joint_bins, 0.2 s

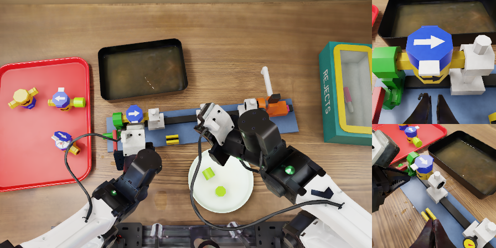R joints 39 62 40 -12 -15 -9, 239 3 210, 46 71 -53, 84 -55 0, 2. L joints -41 59 11 7 -39 -26, 258 164 94, 86 9 -50, 10 -100 0, 7. Camera 24 35 906, 31 0 -95, -1 -100 0

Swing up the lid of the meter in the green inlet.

128 128 128 128 128 128 3 127 129 128 129 128 128 18
